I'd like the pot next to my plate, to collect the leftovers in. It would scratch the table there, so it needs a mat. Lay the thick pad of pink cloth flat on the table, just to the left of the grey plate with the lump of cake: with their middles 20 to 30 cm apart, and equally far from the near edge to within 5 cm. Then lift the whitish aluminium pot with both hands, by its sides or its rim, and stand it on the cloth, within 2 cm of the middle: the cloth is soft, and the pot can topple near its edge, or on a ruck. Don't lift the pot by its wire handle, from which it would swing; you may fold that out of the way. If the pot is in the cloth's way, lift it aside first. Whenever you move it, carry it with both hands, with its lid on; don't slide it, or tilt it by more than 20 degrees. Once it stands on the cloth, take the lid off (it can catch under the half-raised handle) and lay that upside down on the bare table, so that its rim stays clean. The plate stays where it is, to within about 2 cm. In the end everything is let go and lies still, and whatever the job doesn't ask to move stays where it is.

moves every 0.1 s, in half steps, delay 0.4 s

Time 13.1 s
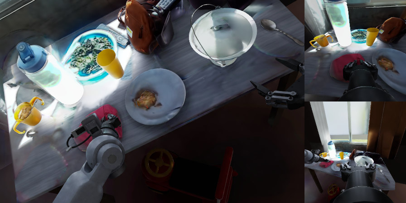C560 R526649338442530576579499561070e595660201 L398707343469567568591500541016e378653217

R512516532485504513488e527482534 L522448497504504492505
R512516532485504513500e535470533 L541454491504506486500e484482496
R513524529483504512500 L553462488503506482500e486486494
R514522531483504514500 L562466489505508482500
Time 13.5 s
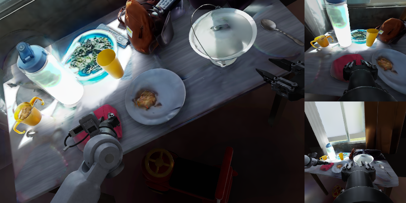C560 R528652344441532574580513558036e599658207 L398702343470568567591499541028e376652217

R513518534485504513500e525476532 L565474488506510479500
R514518533483506514500e535462533 L565478488506510477500
R515524529483504512500 L565478493504508478500
R516524531485504513500 L564476497504508480500
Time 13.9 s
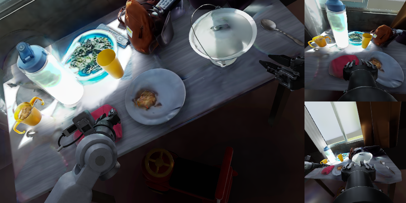C560 R531655350440534572580528553032e603655213 L408694341481568571592487537030e374650216

R514520533485506513500e523470533 L568478502506508479500
R514518531483506514500e534456536 L571480505506508477500
R515524529483504512500 L570482510504508478500
R518524530483504512500 L567480515504508478500
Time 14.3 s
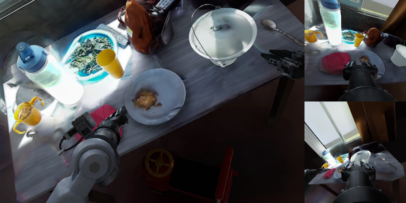C560 R533659357438536570578542547032e608651220 L421689340496567574591471531030e375651215

R516518533485504511500e522462537 L565482520504508478500
R516516533485504513500e531448539 L561486523504508478500
R517526528483504512500 L559488528504508478500
R518526530483504512500 L556490533504508480500e531522518
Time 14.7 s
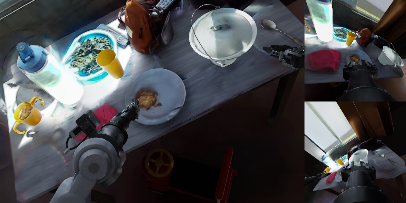C560 R536662363437538568574555539032e611645227 L436684342512564576587456524030e377653216

R516518533485504511500e519454540 L554492538504508480500e531522520
R518516532485506513500e523440541 L552494540504508478500
R519524528483504512500 L547496544504508478500
R519528528483504512500 L544496549504508478500
